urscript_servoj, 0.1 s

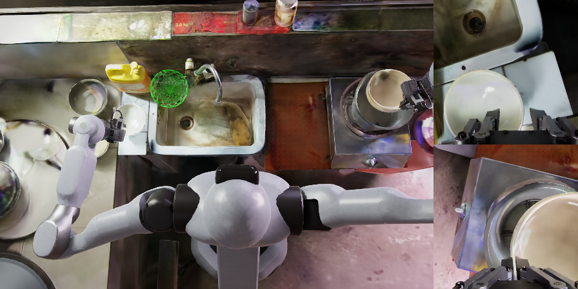R joints -66 -40 14 90 34 26 -73, 348 -549 315, 0 0 -100, 96 26 0, 4. L joints 121 -22 -85 -116 14 -8 74, 313 464 130, 21 -5 -98, -94 27 -21, 39. Camera -28 -6 1487, 21 7 -98, 1 -100 -6
servoj([-1.1528, -0.7043, 0.2376, 1.5634, 0.5856, 0.4497, -1.2791]) # right
rq_move(243) # right
servoj([2.1195, -0.3773, -1.4870, -2.0229, 0.2463, -0.1312, 1.2832]) # left
rq_move(143) # left

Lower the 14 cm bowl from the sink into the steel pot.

servoj([-1.1795, -0.7283, 0.2194, 1.5417, 0.6056, 0.4588, -1.2661]) # right
rq_move(255) # right
servoj([2.1533, -0.4047, -1.5134, -1.9611, 0.2417, -0.1094, 1.2505]) # left
rq_move(141) # left
